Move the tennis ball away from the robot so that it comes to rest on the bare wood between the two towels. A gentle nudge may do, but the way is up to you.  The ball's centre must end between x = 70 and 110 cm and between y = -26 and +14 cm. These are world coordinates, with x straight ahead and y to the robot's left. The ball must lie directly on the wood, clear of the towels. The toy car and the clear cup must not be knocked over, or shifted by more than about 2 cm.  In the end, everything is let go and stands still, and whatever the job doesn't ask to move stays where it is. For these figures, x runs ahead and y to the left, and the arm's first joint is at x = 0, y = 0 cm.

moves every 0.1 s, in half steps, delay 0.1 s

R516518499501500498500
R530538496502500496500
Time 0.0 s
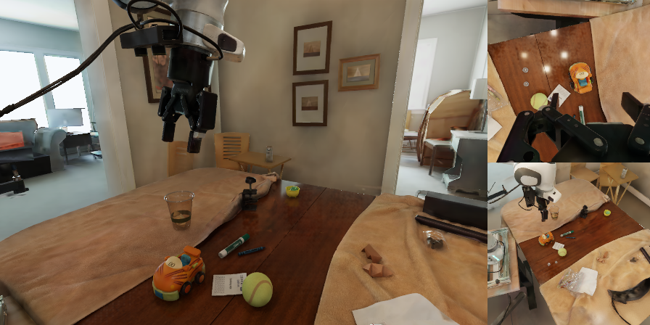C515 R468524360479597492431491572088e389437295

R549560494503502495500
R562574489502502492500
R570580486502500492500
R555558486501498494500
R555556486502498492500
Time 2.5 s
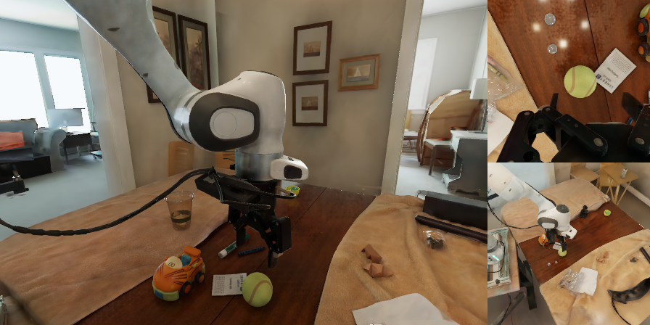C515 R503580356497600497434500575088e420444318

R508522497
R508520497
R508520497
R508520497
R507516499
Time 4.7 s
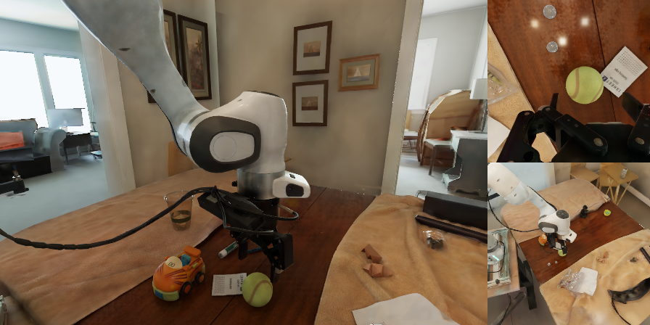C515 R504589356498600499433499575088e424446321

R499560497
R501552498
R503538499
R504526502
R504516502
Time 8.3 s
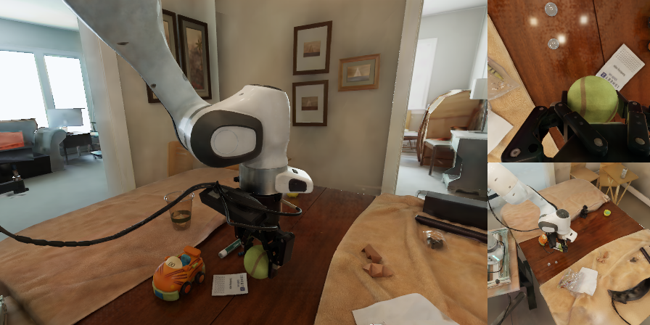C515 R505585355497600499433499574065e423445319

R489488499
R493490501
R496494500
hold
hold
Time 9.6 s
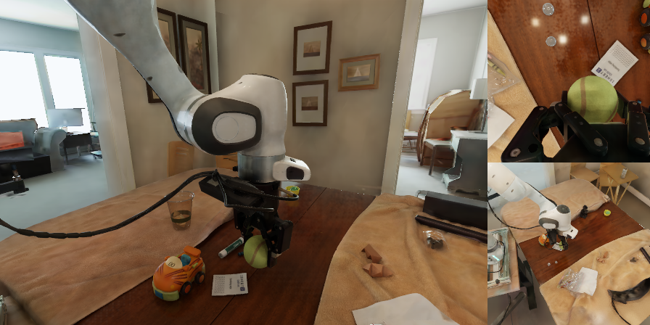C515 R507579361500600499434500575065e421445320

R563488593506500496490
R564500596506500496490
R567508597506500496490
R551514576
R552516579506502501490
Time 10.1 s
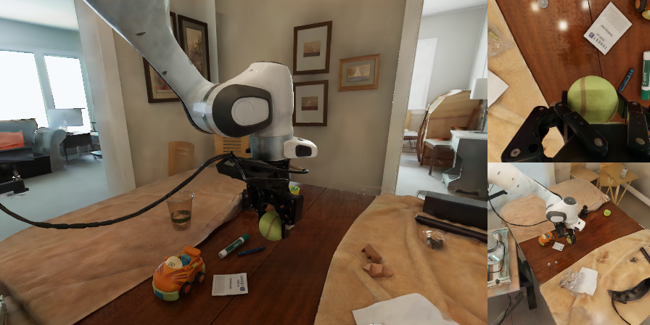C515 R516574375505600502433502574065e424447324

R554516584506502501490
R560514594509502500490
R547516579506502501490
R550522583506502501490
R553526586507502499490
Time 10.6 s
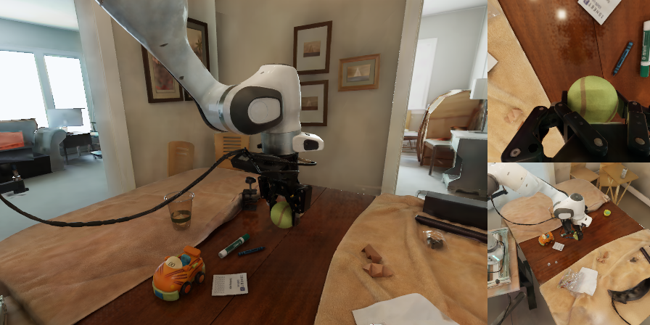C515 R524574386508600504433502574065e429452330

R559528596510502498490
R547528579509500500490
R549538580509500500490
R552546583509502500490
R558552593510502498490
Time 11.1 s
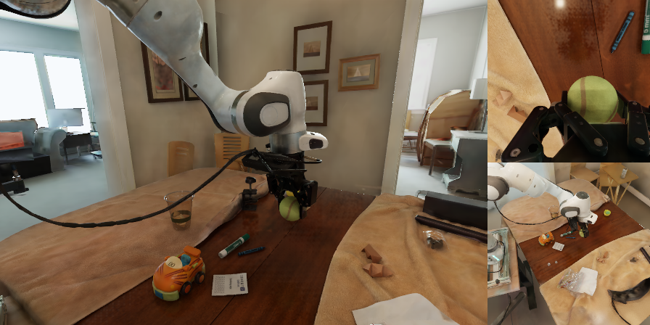C515 R530576396511599506433502574065e434458335

R548546577509502500490
R546560576507500499490
R547572575507500499490
R550580578509502500490
R541570568509502500490
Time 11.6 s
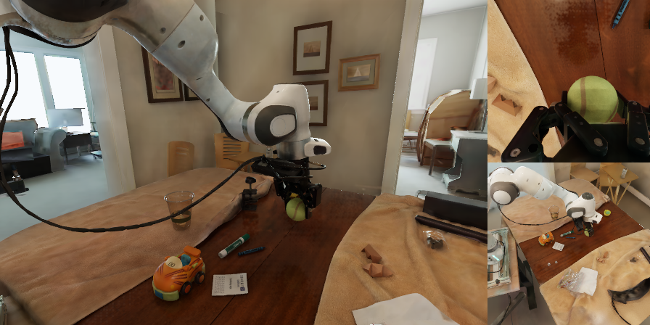C515 R537583408513599508433503574065e440468342

R539572560509502500490
R534568551509502500490
R529564547509502500490
R526560543508502502490
R523556541508502502490
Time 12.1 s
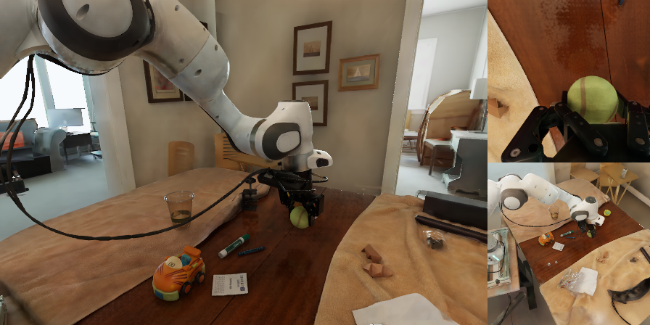C515 R541592413513599508433503574065e445477346

R521550536508502502490
R518546533508502502490
R515542529508502502490
R513540528508502502490
R513540528508500502490
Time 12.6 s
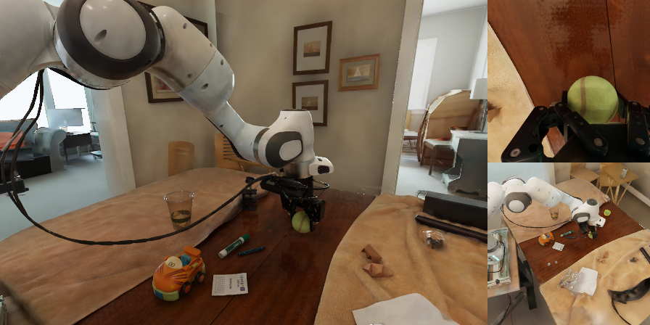C515 R543597415513599508433503574065e446482348

R512538527508500502490
R511534525508502502490
R510530522508502502490
R508526521508502502490
R508524521508502502490
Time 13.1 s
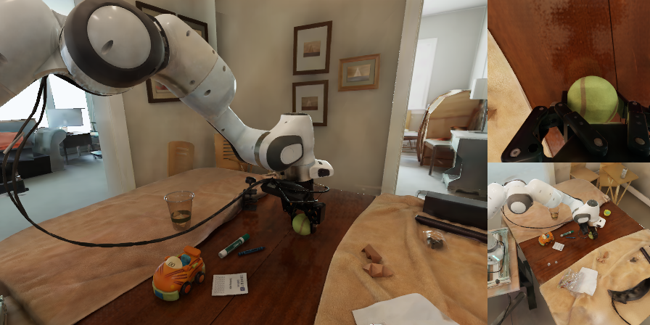C515 R543599416513599508433503574065e447484349

R506522520508502502490
R507524519508502502490
R506522516506500501490
R507516510
R506508505
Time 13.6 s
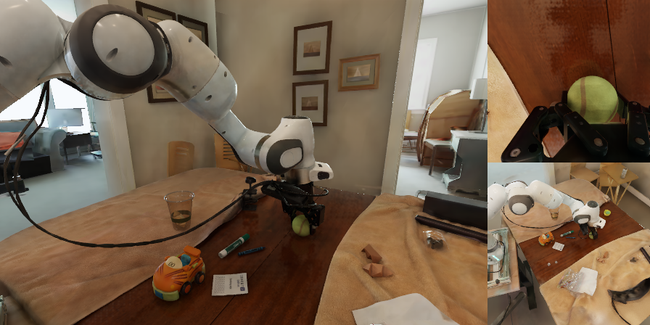C515 R544601419513599510434501575065e448486349

R504504502
R501504498
R499504497
R497504497
R497504497
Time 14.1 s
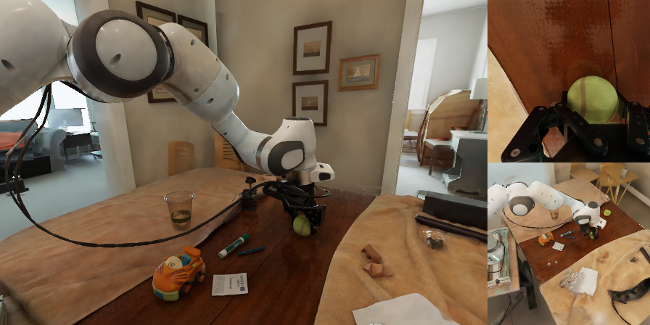C515 R544601419513598512434500575065e449487349

R497504497
R497504497
R497504497
R497504497
R497504497
R497504497499500502524
R497504497499500502524
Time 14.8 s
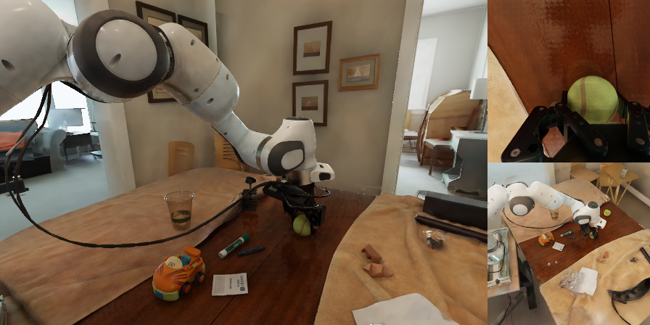C515 R544601419513598512433500575065e449487349

R497504497499500502524
R498498499500500500517
R501486503501500498508
R504480506
R502480505
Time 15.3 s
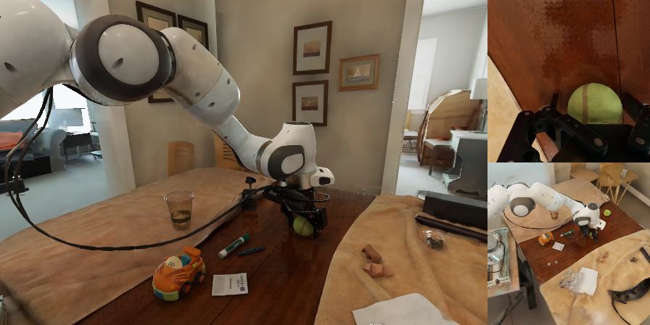C515 R544604418513599511433500575088e449488349

R498482504
R497486501
R496492500
R495498497
R494504495
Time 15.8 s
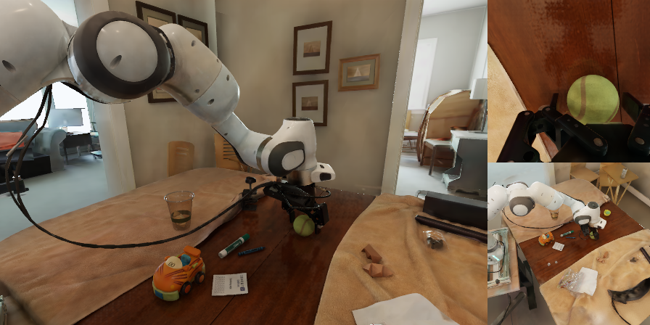C515 R545601419514598512433500575088e448486349

R490486493
R489466490
R484430488
R480402482
R477384478
R472376474
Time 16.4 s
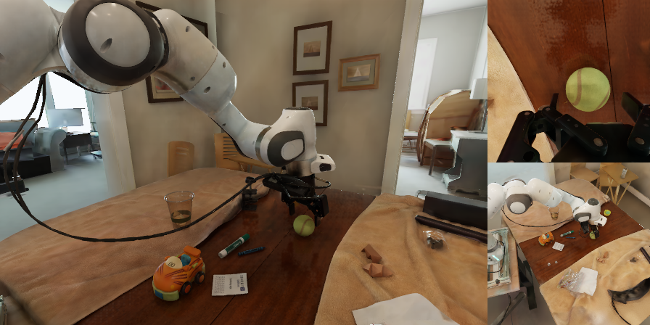C515 R544590419514598513433499575088e446480347

R473388472
R476404471
R481442474
R489474477
R494496480494500499500
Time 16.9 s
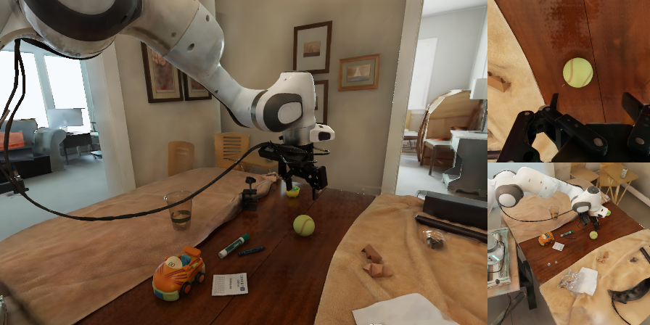C515 R541572418513598514433498575088e441470343

R499506484494500499500
R502506486494500499500
R503504488
R504500491
R503500495
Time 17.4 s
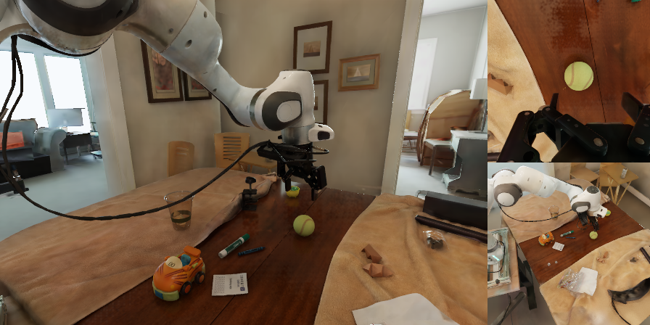C515 R540573416512598513433499575088e441469342

hold
hold
hold
hold
hold
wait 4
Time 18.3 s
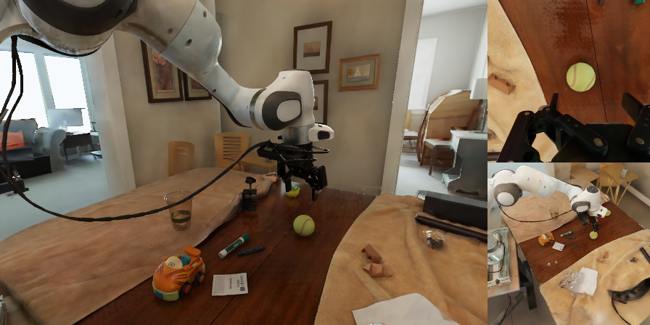C515 R540573415512599511433500574088e440469343

hold
hold
hold
hold
hold
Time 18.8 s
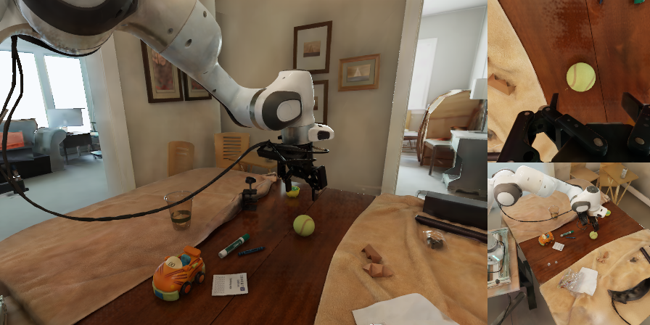C515 R540573415513599511433500575088e440469343

done
